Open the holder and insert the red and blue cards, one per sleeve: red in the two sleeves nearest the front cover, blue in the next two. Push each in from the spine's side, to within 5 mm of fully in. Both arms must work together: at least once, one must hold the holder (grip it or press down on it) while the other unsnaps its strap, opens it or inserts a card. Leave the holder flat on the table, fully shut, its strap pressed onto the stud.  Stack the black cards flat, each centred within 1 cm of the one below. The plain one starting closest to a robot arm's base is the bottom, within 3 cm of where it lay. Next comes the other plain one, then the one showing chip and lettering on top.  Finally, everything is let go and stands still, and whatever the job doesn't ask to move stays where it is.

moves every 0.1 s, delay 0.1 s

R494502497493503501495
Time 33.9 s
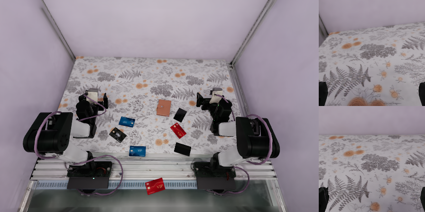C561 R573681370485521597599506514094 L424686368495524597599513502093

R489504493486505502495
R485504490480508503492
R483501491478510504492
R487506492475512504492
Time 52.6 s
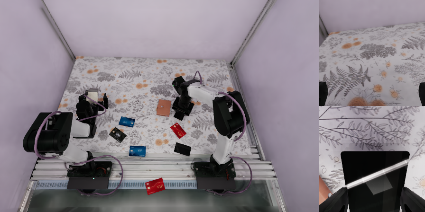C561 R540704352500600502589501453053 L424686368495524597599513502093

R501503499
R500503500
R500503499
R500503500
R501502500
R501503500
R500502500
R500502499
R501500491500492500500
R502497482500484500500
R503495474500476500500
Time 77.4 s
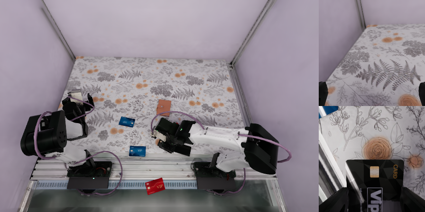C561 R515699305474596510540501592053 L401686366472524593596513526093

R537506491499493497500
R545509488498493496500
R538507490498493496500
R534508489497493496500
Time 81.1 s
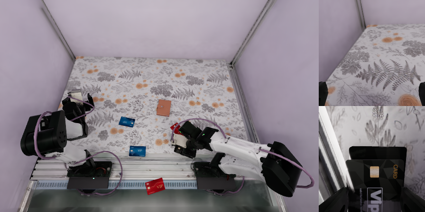C561 R538709300476597503528504596053 L401686366472524593596513526093

R494500504503501502500
R495500503503501501500
R496500503
R496500503
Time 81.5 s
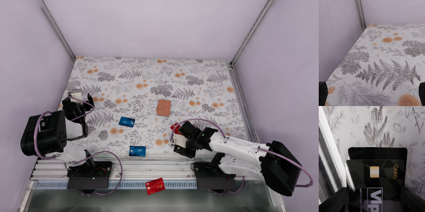C561 R537710300475597504528503596053 L401686366472524593596513526093

R497500503
R498500503
R499500503
R500500502
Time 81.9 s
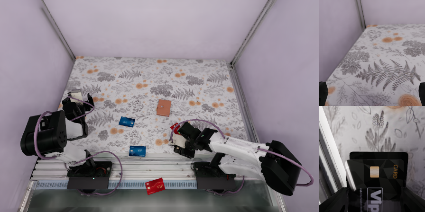C561 R536710301474596505529502596053 L401686366472524593596513526093

hold
hold
hold
R500499500499500500514
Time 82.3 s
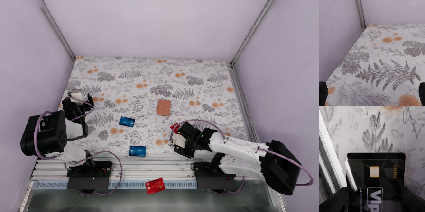C561 R536710301474596506529502596053 L401686366472524593596513526093

R500500500499500500512
R500500500499500500509
hold
hold
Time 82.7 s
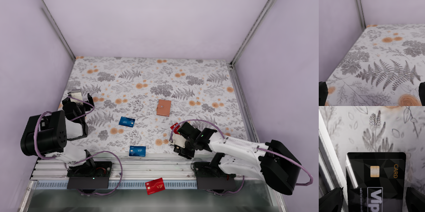C561 R536710301474596506529502596064 L401686366472524593596513526093

hold
R500486500
R500472500
R500472500
R499478501
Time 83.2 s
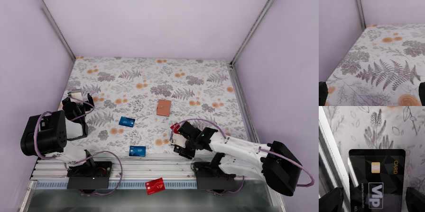C561 R536707301474596506529502596064 L401686366472524593596513526093

R503492498
R505498496
R502498498
R501497499
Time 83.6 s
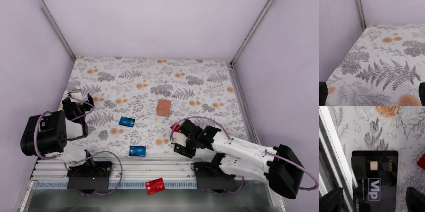C561 R536704301474596506529502596064 L401686366472524593596513526093

R500497500
R499497501
R498497502
R498498501
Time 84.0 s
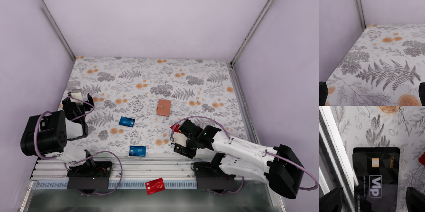C561 R537704301475597506529502596064 L401686366472524593596513526093

hold
hold
hold
R495495514501498505495 L510499500499505501495
R491490528501496510495 L520499500498511501495
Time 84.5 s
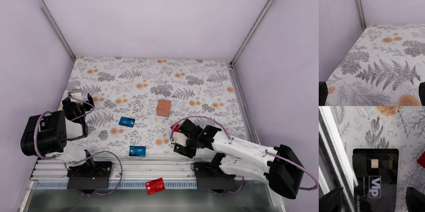C561 R537703301475597506529502596064 L401686366472524593596513526093

R486486539502494514495 L530499500496515502492
R483488530503492513500 L528497500497514502492
R479489529503489515500 L532498500496516502492
R478488531503488517500 L536502499495518502492
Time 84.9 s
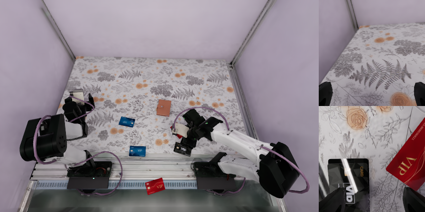C561 R536701311468594506530504595059 L405685365478525594597514518083

R476487540503488519500 L540504499494521502492
R475486546505488521500 L544503499494522503492
R473487545506487522500 L545503499494523503492
R473487543505487522500 L545502499494523503492
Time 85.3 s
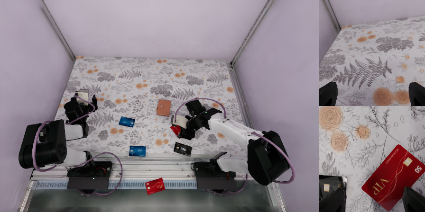C561 R533699323455589504523507597059 L414686365493530595599516503072

R473489543505487522500 L544501500495523503492
R473489543505487523500 L543499500496523503492
R474490542505488523500 L543499500496523502492
R475492542505488523500 L544499499496523502492
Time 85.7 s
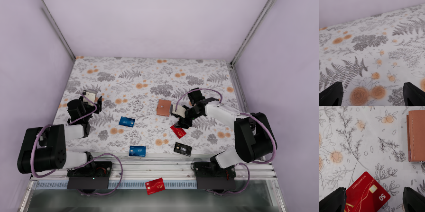C561 R528698337441581501514508599059 L424687364509535593597518484061

R475493542505488523500 L544498499496523502492
R476494541505489523500 L544498499496523502492
R476496541505489523500 L544499498496523503492
R477497540505489523500 L544499497496523503492
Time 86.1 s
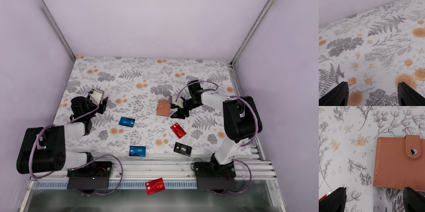C561 R524699351429570498505507600059 L434687364525540588592518465050

R477497539504490523500 L543501496496523502492
R483495525503492518500 L548503496495526502492
R488493510502494513500 L552506495493529502495
R492490498501496509500 L558510494492531503500
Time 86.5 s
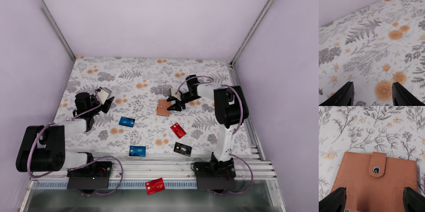C561 R520701363420559495497504600059 L444687364541543581583519448040

R493491496500497508500 L559511492491532503500
R494492496500498506500 L544510490493524502500
R495492497500498506500 L543511489493524502500
R496494497500499505500 L544511489493525502500
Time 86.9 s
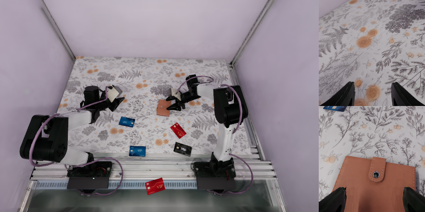C561 R519700363418556494495504600059 L457688364557549566568517428039

R497496498500499503500 L539508491494522501500
R498498499 L543508490493524501500
L544510487492526501500
L537508488493522501500
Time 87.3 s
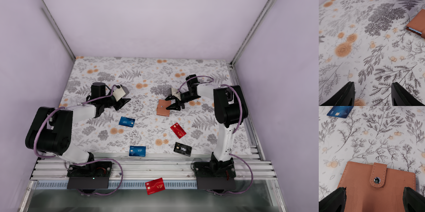C561 R518698363416553493494503600059 L466691364566554552553515417039

L542510486493524501500
L543512483492525501500
L537509486493522500500
L541511484492524500500
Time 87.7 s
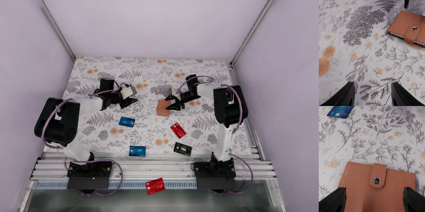C561 R518698363415553493494503600059 L476693365573558537536513408039

L541512482491525500500
L535509484492522500500
L537510482492523500500
L533510479491522500500
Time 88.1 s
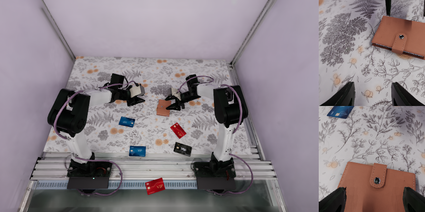C561 R518698363415553493494503600059 L486696365577561521519510402039

L533509481491521500500
L526507480492517499500
L522506478491515499500
L519505480492514499500
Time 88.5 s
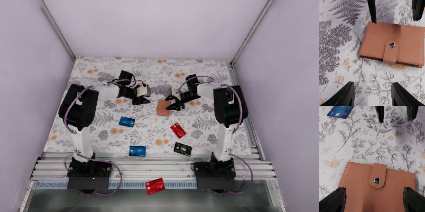C561 R518698363415553493494503600059 L493698365577563507504506400039

L520503484493514498500
L519504482493513498500
L517504480492512498500
L515502481492511498500
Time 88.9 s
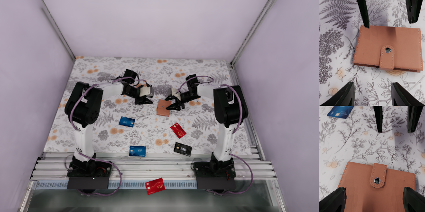C561 R518698363415553493494503600059 L496700365577564500496505400039

L516501482493510498500
L515501483493510498500
L513501482493509497500
L511500483493508497500
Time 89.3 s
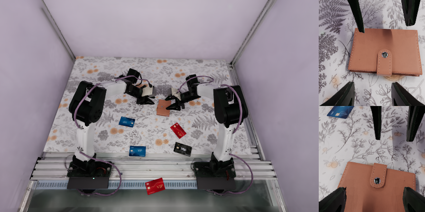C561 R518698363415553493494503600059 L499701364576565495490503401039

L508499483493506497500
L507498484494505497500
L507497484494505497500
L507497485494505497500
